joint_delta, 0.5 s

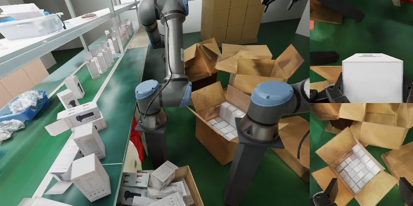R joints -72 -54 -111 -75 82 15, 377 -311 1176, 51 1 -86, 0 -100 -1, 88. L joints -80 -124 -95 -79 90 -116, 522 201 735, -46 -8 -89, 72 55 -42, 75. Camera -566 5 1314, 76 29 -59, 26 -96 -13

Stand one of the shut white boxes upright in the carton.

L479475504521482471501
